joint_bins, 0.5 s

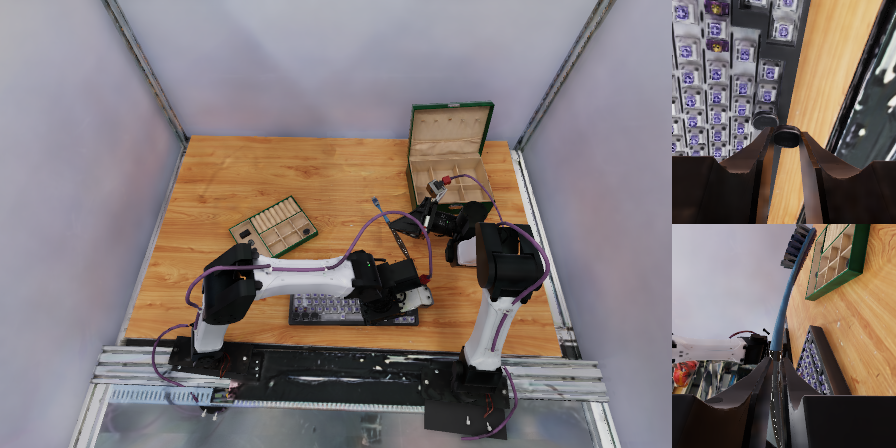R joints 3 118 46 77 -75 78, 354 -115 133, 21 98 2, 28 -4 -96, 9. L joints -71 113 89 -48 4 2, 124 -86 66, 1 -30 -95, -96 -27 7, 19. Camera -146 -47 954, 50 9 -86, 13 -99 -3

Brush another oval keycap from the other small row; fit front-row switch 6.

128 128 128 128 128 128 0 127 130 128 128 129 129 0
